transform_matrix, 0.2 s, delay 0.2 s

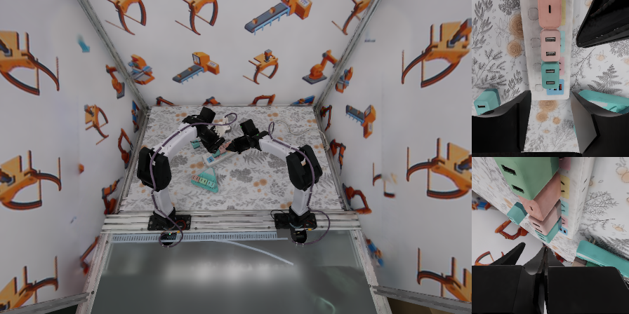R 358 19 105, 31 55 -78, -77 -34 -54, 0. L 356 100 117, 20 -37 -90, -85 -52 2, 51. Camera -160 -4 943, 48 -2 -87, -2 -100 1
right matrix: 0.563 -0.768 0.306 0.358 -0.762 -0.339 0.552 0.019 -0.320 -0.544 -0.776 0.105; gripper: 0.000
left matrix: 0.479 -0.854 0.202 0.356 -0.768 -0.520 -0.375 0.100 0.425 0.024 -0.905 0.117; gripper: 0.051

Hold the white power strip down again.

left matrix: 0.474 -0.849 0.232 0.359 -0.758 -0.528 -0.382 0.093 0.447 0.005 -0.895 0.113; gripper: 0.050
